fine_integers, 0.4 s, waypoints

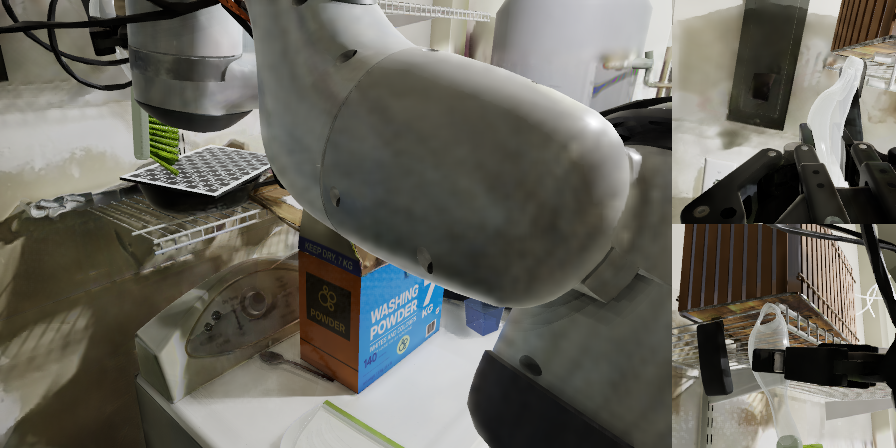R 684 237 622, 97 16 16, 13 -97 20, 20. Camera 6 513 585, 64 -68 -34, -73 -69 0
68398,23684,62227,19790,3648,23713,1997

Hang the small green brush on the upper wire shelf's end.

68139,23591,62033,19895,3920,23754,13
